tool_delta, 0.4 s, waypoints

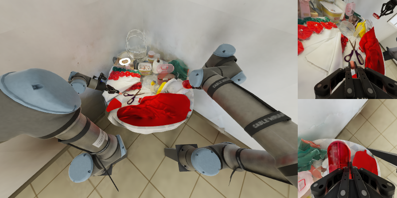R 358 571 399, 1 100 4, 6 4 -100, 5. L -253 685 420, 74 67 5, 46 -44 -77, 16. Camera 762, 2 89 46, 100 -3 0

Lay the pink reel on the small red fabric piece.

R500500500500500500495 L421527464524550514484
